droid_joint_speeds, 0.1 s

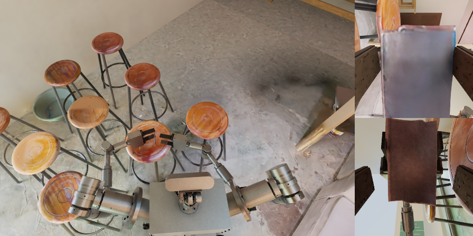R joints 112 -117 -96 -66 97 48 -12, 430 113 896, 29 96 -1, -1 -1 -100, 78. L joints 73 118 -112 -86 -79 73 -5, 476 173 896, 36 -93 -3, 1 -3 100, 67. Camera -187 48 2144, 53 -3 -85, -6 -100 0

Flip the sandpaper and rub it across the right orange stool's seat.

[0.08, -0.09, -0.01, 0.11, 0.00, -0.05, -0.06, 0.00, 0.00, 0.00, 0.00, 0.00, 0.00, 0.00, 0.00, 0.28]
